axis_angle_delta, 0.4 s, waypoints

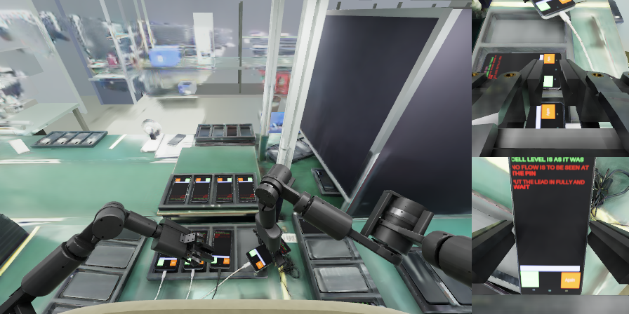R 454 -123 52, 5 -13 -99, -87 -48 2, 73. L 431 89 87, 2 -70 -71, -100 -3 0, 17. Base. Camera 113 0 753, 80 0 -61, 0 -100 0

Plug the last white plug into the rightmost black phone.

right position: 1.4 2.9 -0.6; rotation: 0.06 0.07 1.00 26.2; gripper: 6.2
left rotation: -0.68 0.33 0.65 0.2; gripper: 2.0
base: 0.0 0.0 0.0
